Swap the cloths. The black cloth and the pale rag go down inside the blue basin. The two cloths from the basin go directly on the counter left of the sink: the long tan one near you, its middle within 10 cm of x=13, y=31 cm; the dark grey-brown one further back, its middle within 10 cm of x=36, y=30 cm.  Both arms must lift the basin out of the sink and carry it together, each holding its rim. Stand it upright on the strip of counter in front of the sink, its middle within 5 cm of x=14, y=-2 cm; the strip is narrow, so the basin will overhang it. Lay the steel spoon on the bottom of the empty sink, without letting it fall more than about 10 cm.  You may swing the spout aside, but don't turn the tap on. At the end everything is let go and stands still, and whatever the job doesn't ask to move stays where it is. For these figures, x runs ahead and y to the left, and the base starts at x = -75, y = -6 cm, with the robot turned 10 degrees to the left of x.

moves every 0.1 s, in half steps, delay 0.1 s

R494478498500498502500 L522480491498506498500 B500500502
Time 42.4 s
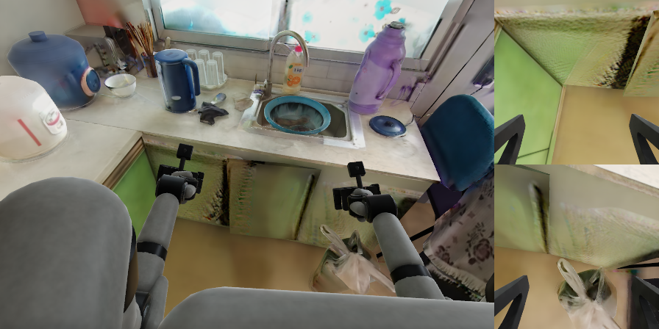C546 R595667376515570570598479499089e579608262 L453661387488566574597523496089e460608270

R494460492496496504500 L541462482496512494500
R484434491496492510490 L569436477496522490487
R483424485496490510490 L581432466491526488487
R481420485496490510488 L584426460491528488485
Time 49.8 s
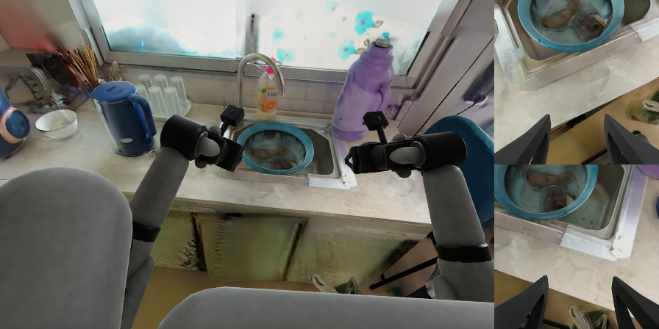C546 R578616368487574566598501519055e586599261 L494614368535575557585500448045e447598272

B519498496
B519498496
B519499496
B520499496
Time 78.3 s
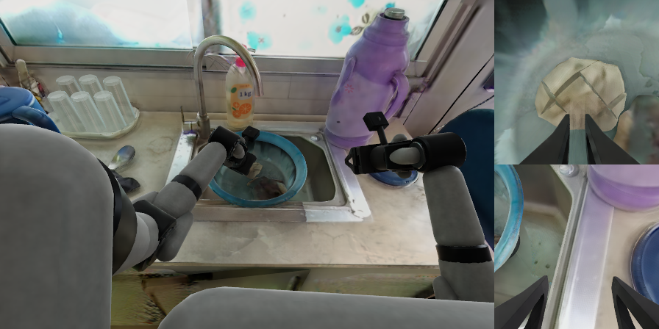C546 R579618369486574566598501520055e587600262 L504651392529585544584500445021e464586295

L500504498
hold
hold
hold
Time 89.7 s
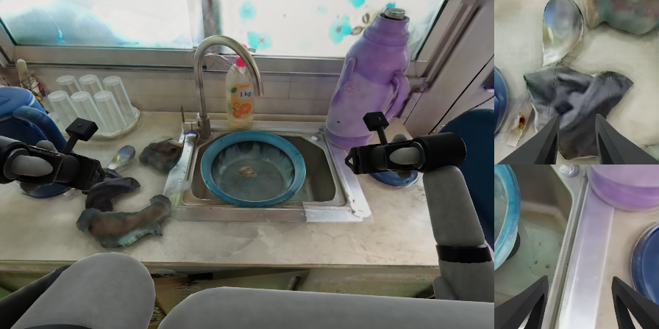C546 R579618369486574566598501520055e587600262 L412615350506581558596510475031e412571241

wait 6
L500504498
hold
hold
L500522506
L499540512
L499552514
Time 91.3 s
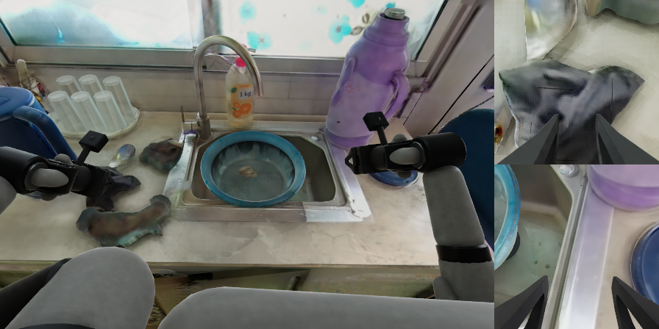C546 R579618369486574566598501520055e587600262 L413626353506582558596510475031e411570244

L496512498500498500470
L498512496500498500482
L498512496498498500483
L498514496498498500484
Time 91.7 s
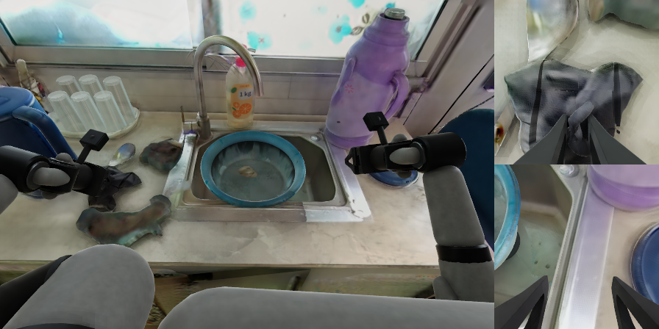C546 R579618369486574566598501520055e587600262 L412626354506581558596511475018e411569245

L500512496
L500512496
L500510496
L498508496
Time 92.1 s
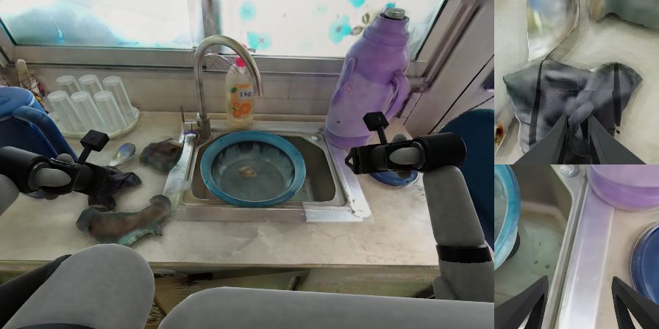C546 R579618369486574566598501520055e587600262 L412626354505581558596512475018e411569245

L498508496
L500506496
L500506496
L500506498
L500506498
L500506498
L500506498
L500506498
L500506498
L500506498
L500506498
L500504498
L500504498
L500488494
L499470488
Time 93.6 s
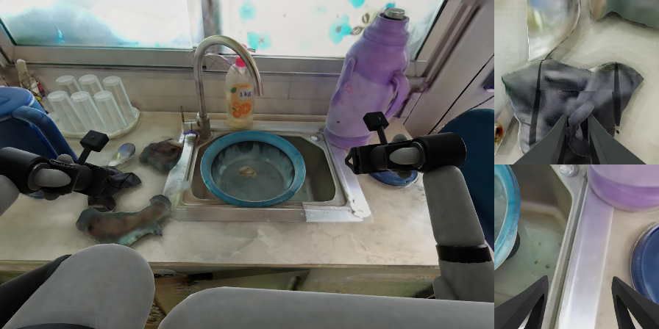C546 R579618369486574566598501520055e587600262 L411627354505581558596512476018e411569245

L507446488
L514424495506504498490
L535406526508508498490
L558406549506508498490
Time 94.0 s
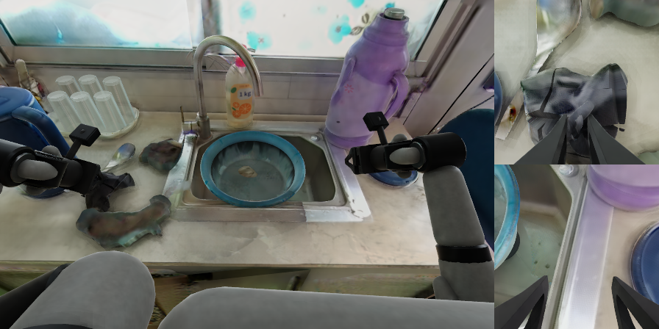C546 R578618369486574566598501520055e587600262 L412618350506583556597510476017e411569244

L581400562508512500490
L583382570512514501490
L596404552510514498490
L608426535508516496490e503480556
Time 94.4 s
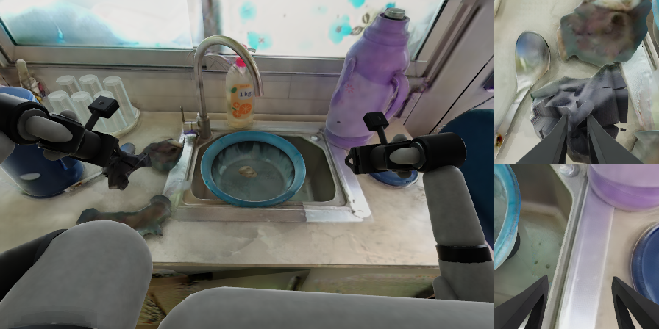C546 R579618369486574566598501520055e587600262 L427605359512583555595505471016e409563254

L617458520506516494490e510506548
L621474516508516492490
L621488520508516492490
L618494530510516492490
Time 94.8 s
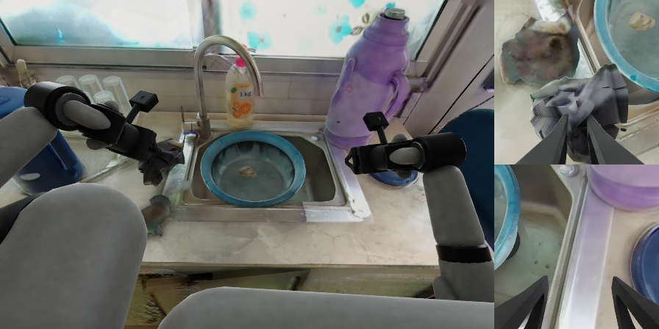C546 R579618369486574566598501520055e587600262 L450605359522584550592499461016e412563263

L612494545514514493490e545550556
L607494555514510495490e557560561
L609510553510510496490
L607516551510510498490
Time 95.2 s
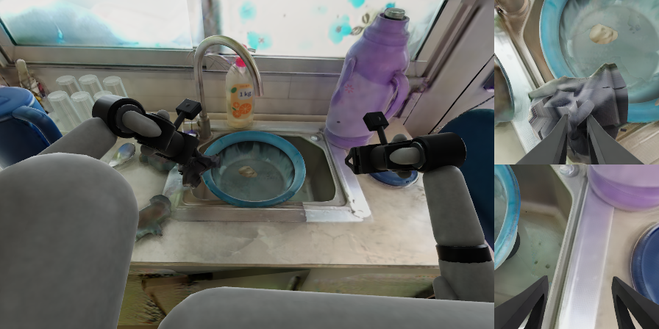C546 R579618369486574566598501520055e587600262 L473612364530582548588496452016e420572273

L598522549508506500490
L598528545506506502490e580552550
L594536542504506504490e586552542
L600548529500506502490
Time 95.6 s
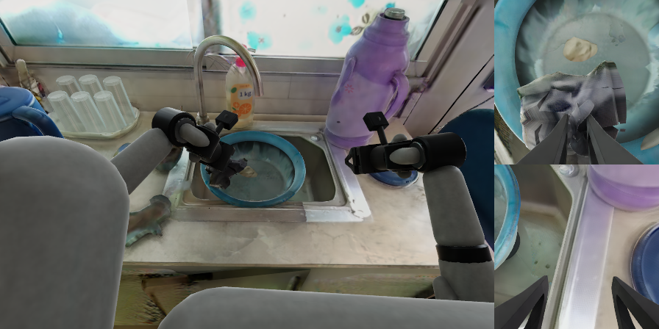C546 R579618369486574566598501520055e587600262 L491624370530583547585499448016e434581282

L595556523498506502490
L587554526500504504490
L562544533e569524521
L542536534506500498490e557524509
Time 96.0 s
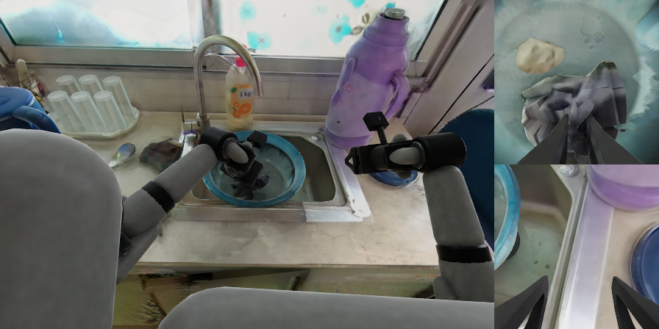C546 R579618369486574566598501520055e587600262 L508640371527587541583500444016e449586288

L519526529504498496490
L507524524
L501500524506498498490
L505484520506498498490e508506502
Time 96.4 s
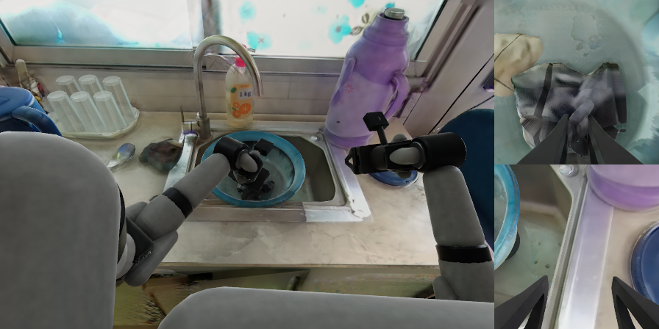C546 R579618369486574566598501520055e587600262 L512649373527587540583500444016e455589289

L503480520506498498490e506506500
L505478518506500496490
L499480518506498498490
L497478520506498498490
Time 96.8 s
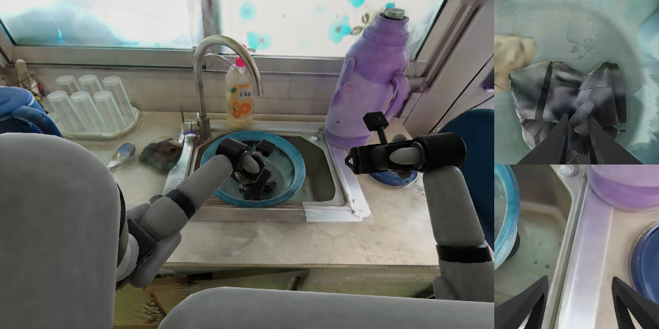C546 R579618369486574566598501520055e587600262 L513649373528587540583500444015e456590289

L497484516
L500490510
L498496506
L498498504
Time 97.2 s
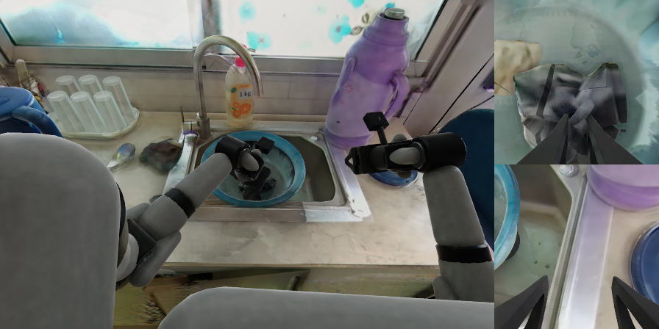C546 R579618369486574566598501520055e587600262 L513648375528586542583500444015e456590289

hold
hold
hold
hold
L500502502500500500518
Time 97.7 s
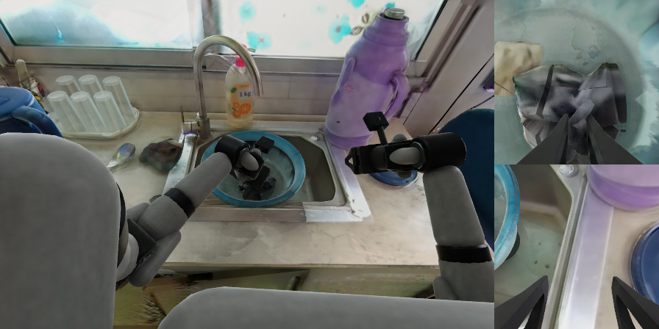C546 R579618369486574566598501520055e587600262 L513647375528586542583500444015e456590289

L500502502500500500518
L500502500500500500515
hold
hold
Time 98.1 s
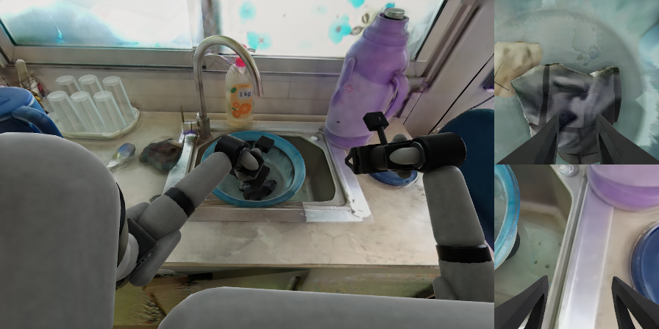C546 R579618369486574566598501520055e587600262 L513647375528586542583500444031e456590289

hold
hold
R484508509498498500500 L496480494
R469514518496496500500 L494454490
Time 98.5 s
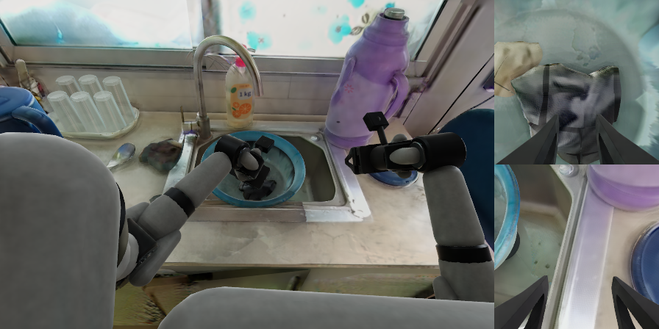C546 R578618369486574565598501520055e587600263 L513646375529586542583500444031e456590289

R453518530492494500500 L476440493500496500500
R448516539492494500500 L458446498498494500500e487510487
R444514543490494500500 L429466514498488498509e481508489
R444516541490494500500 L415492522496484496509
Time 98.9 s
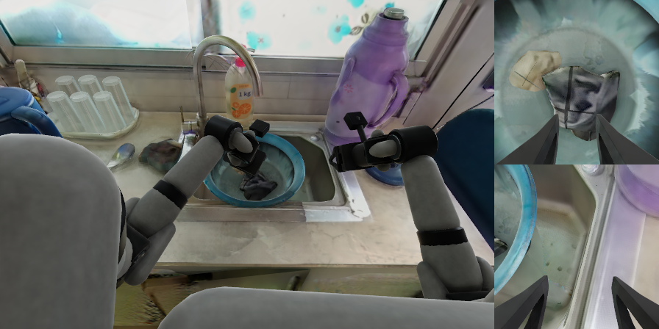C546 R568623375482578560597504525055e584598270 L507632377528585545585500447033e453589288

R444514541492494500500 L403504525494484496511
R442514541492494500500 L403500527494484496507
R440516543492494500500e479466557 L403498529496484496509
R440512545492492500500e479460559 L406494535496484494506
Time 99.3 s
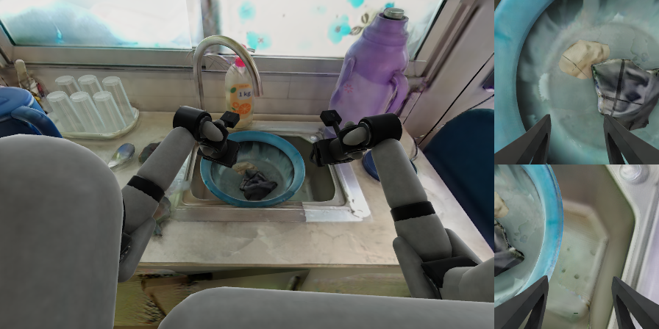C546 R556628382479583552596507529055e579594280 L488631382525586545591495458046e448588288

R450508536492492500500 L423502528496486496507
R459502530496494500500 L439506523498488496505
R477500517 L475506511
R490498508 L490506502
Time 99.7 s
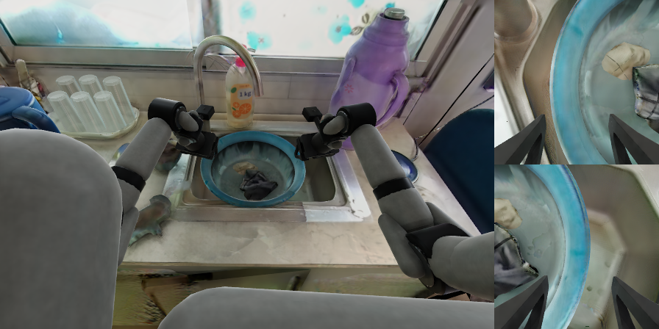C546 R547630388476585547594509532055e575588288 L474631387524586546594492467054e444584289

hold
hold
hold
hold
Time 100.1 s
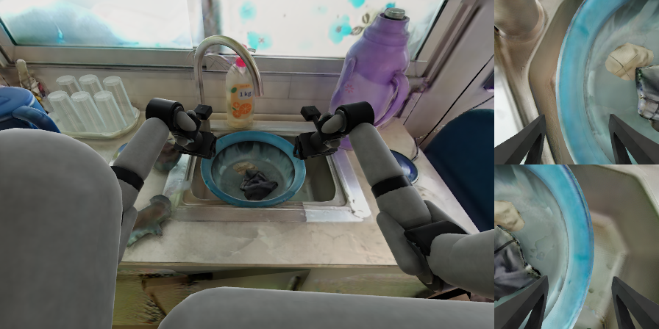C546 R547630388476585547594509532055e574587289 L473631388524586546594491467054e444584289

hold
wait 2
R498512502 L500512502
R496522504 L500520506
R494534504 L502534506
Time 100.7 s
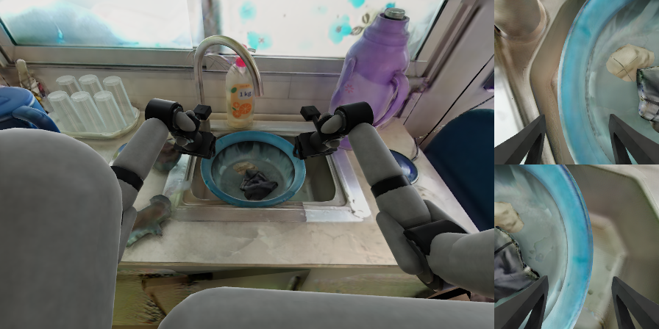C546 R547631389476585547594508533055e574587289 L473632388524585546594491467054e444583289

R492538506 L504540506
R492540506 L506542508
R492540508 L508544508
R494532508 L504542502
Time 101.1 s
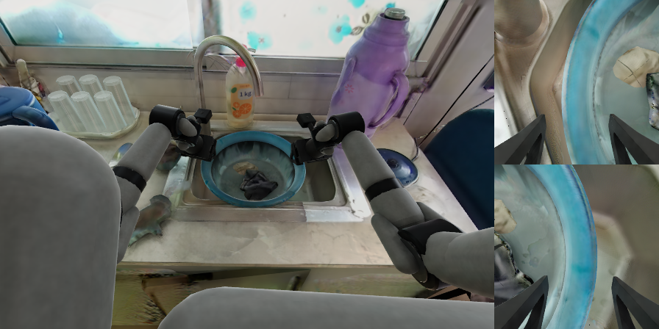C546 R546638390476585547594508533055e572587290 L473637391525585547594491467054e445583290

R494524506 L500540496
R496510504500500502460 L496534492496500504460
R498504500500500500460 L493530488494500504460
R506504500500502498460 L494522490496498504462
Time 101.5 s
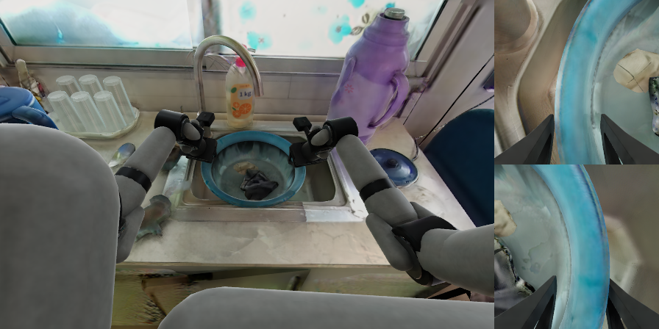C546 R543642392474585547594510533039e570587291 L475640393526584547594490466037e447583291

R506504500500502498462 L490520490496498504467
R506504500500502498462 L490520490496498504467
R508504500500502498462 L490520490496498504467
R506504498 L490520490
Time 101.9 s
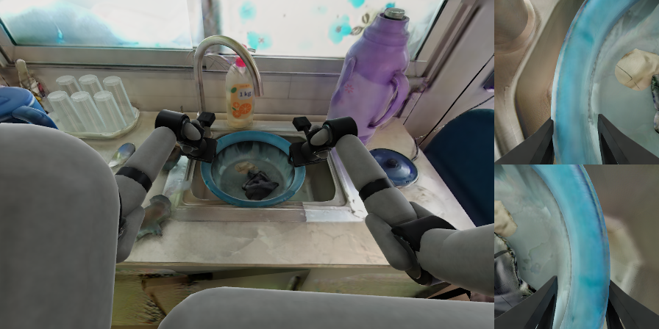C546 R543641392475585547594510533038e570587291 L475640393526584547594490466034e447583292

R504504500 L490518492
R506504500 L490518492
R504502500 L490520490
R504502500 L490518490
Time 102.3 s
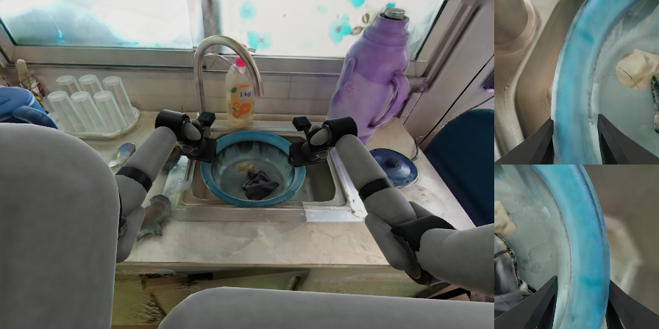C546 R543641392475585547594510533038e570586291 L475640393526584547594490466034e447582292

R504504500 L490518490
R504504500 L490520490
R504504500 L490520490
R504502500 L490518490
R502504500 L490518490
R504504500 L490518490
L490520490
L490520490
R502490500e502488500 L490504490e500494496
R502476500e502474500 L490490490e500480496
R502460500e502462500 L490478490e500466496
R500452502e502454500 L490466492e498458496
R500450500e502452502 L490458494e496454498
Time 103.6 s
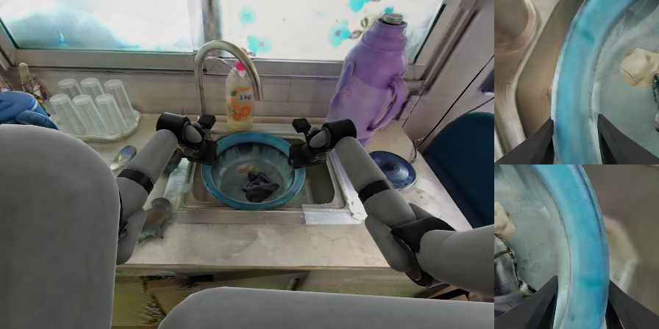C546 R540640392476585547594509532037e566585291 L472640393526585546593490466034e443581293

R498444506e500452502 L490456497e496454498
R498442508e500452502 L490452501e496452498
R498440508e500450504 L490450501e496452498
R499436512e500450504 L490448503e496452498
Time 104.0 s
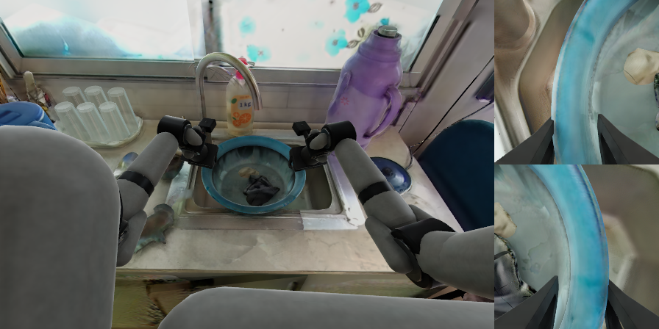C546 R543643389477586545594509532037e569586289 L475642390526586545594490466034e446582291

R497436512e500450504 L490446505e496452500
R497434514e498448504 L488444507e498452500
R497430516506498502490e496444504 L486440509e500446500
R497432516e496444504 L486440507e498448500
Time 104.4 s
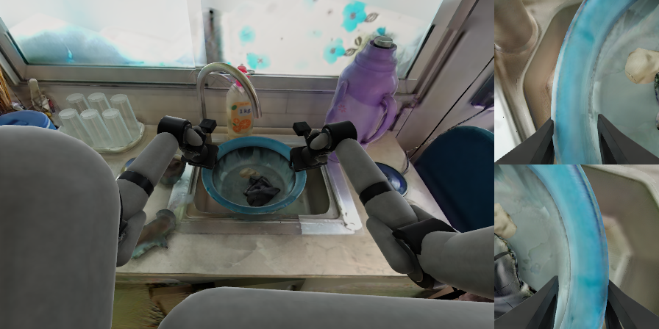C547 R544640383476586545594509533037e571583284 L475640383525586544594489467034e447580284

R497434514e498448506 L486442509e496450500
R497436514e500450506 L486442509e496452500
R497436514e500450506 L488442509e496452500
R497436514e500450506 L488442509e496452500
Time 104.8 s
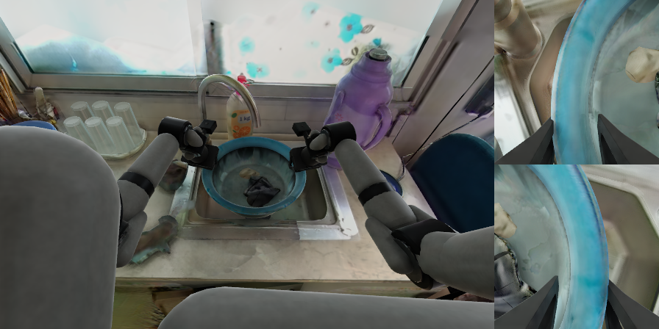C546 R548642387476586545594508533037e575584288 L479642387525586544594490467034e452581288

R497434514e500448506 L486442509e496452500
R497444514e500458506 L486452509e496462500
R497458514e500472506 L486466509e496476500
R497470514e498484506 L486476509e496486500
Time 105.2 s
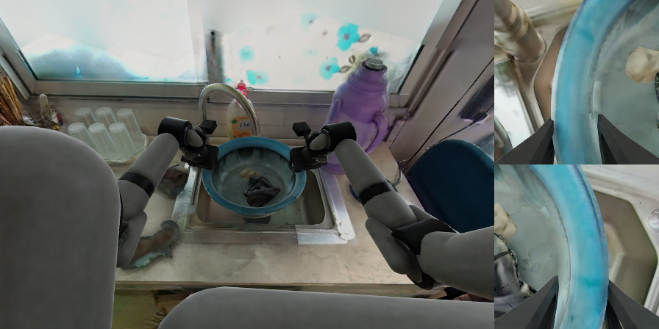C546 R543647391476586545594509534037e571589291 L475647390525586544594490468034e448586291

R495474514e498488506 L486480509e496490500
R495474514e498488506 L486480509e496490500
R495474514e498488506 L486480509e496490500
R495474514 L486480509
R495474514 L486480509
R495474514 L486480509
R497474514 L486480509
R497474514 L486480509
R495474514 L486480509
R495474514 L486480509
R497474514 L486480509
R495474514 L486480509
R497474514 L486480509
R495474514 L486480509
R495474514 L486480509
R495474514 L486480509
R496462508 L488468504
R498450502 L488456498
R500444488 L489446486
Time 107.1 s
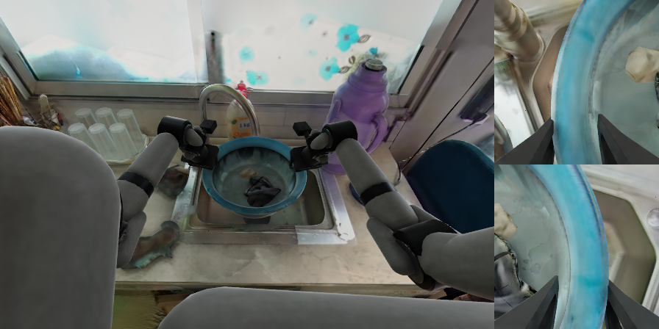C546 R544645390476586544594508534037e572590290 L475645389525586544594489467034e447586290

R499448474504500504490 L491444476
R502468446 L494464450
R505484428 L495480430
R509498416 L499494416
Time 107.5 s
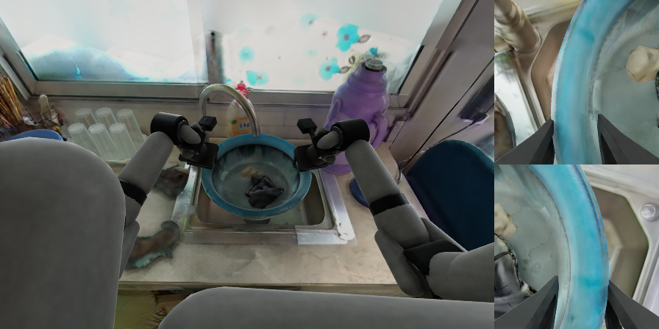C546 R545638382477585547594507534037e575595283 L476639381525586545594490467034e445591284

R511500414 L501498414
R509494416 L501492416
R509492420 L501490416
R511494418e521520427 L501492416
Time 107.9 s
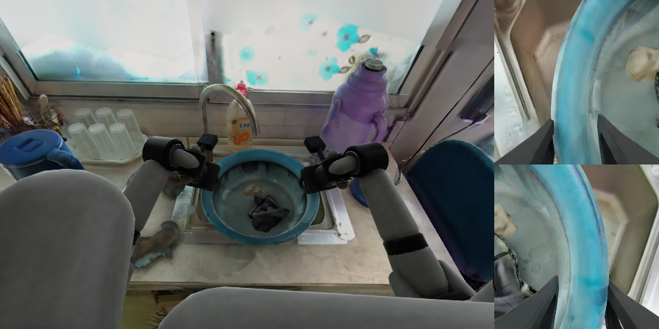C546 R547640364476585546594508533037e579604268 L479640363525586545594490467034e444600268

R511496416e521516423 L503494414
R510498432 L501496428e515526427
R506502446 L498500442e516518437
R505504468 L497502464
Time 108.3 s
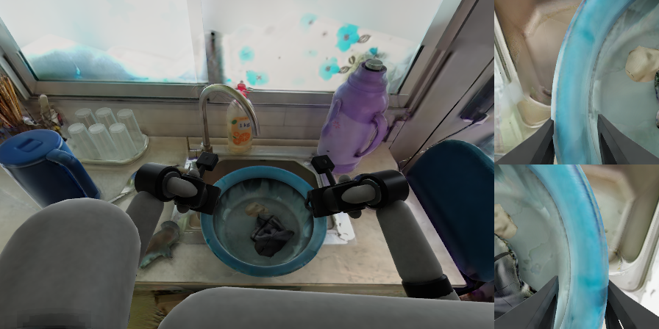C546 R549642347476586546594509533037e582608254 L480642347525586544594489468034e445606254

R503506484 L495504480
R502500496 L494500492506500504490
R502494500 L494496496506500504490
R502492502502500502525 L494496498502500502528
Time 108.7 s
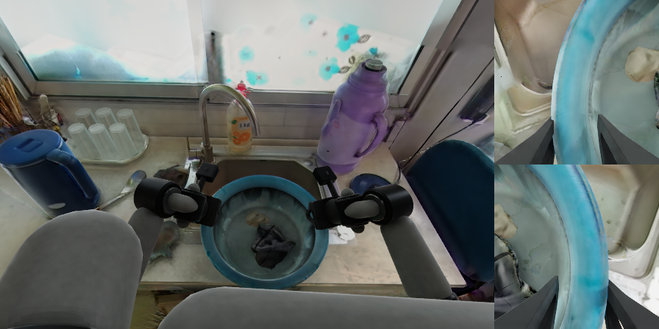C546 R549645343475585546594509533037e583609248 L481644342525586545594489468034e446608248

R500490504502500502525 L492494500502500504528
R500490506500498502523 L492492502502500504525
R490490504500498506505 L498490502502500500506
R490492502 L500490502
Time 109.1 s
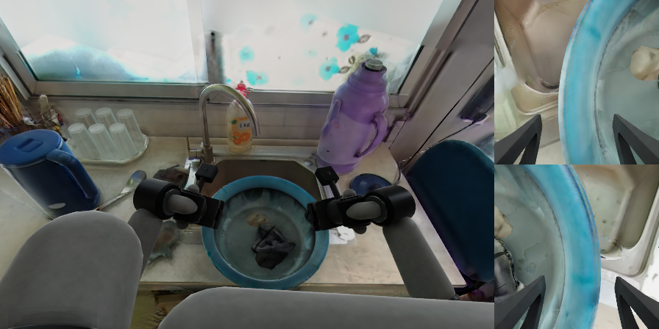C546 R551645343477586547594507533060e584608247 L480644342524586545594491468061e445607248

R488494500500498506500 L500490502
R490494500 L502492500
R492494500 L502494500
R494496500
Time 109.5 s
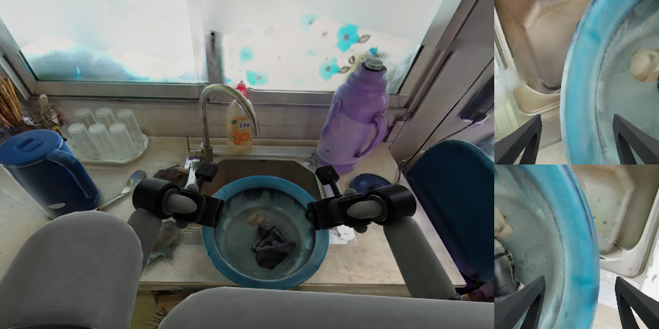C546 R551644343476585546594508533060e584608248 L480644342524586546594491468061e445607248

R496496500
R498496500
R498496500
R496496500
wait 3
R502478504504500502500 L496480502506498500500
R504460506510500506500 L490462504512498498500
R512440514516502507500 L474448511514500499500
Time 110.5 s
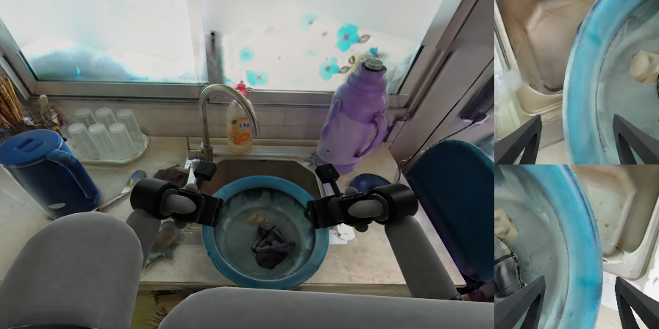C546 R550641344474583549594509534060e585608248 L479641343524584549594492468061e444607247

R516436513516502507500 L460446513512504502500
R537432535514506503500 L431454525500510510500
R554430554514508499500 L411464535491516518500
R564426568514510495500 L392460546485516525494
